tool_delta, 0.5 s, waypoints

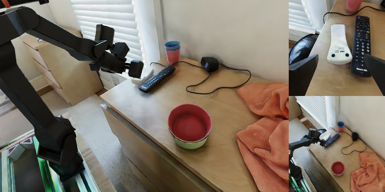R -114 340 616, 39 70 60, 85 -1 -53, 78. Camera 430, -10 61 79, 99 17 0

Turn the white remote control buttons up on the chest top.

R492499525500500500499
